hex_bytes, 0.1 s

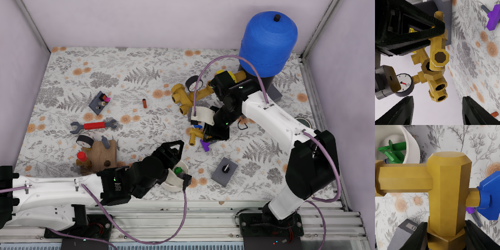R 93 806 418, -40 92 -6, 9 11 99, 26. L 1 765 351, 56 34 76, -36 92 -14, 43. Camera 956, 3 87 49, 100 -4 0

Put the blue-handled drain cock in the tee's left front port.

7FF8057FF800800800FFF80D8098117F87F383486F
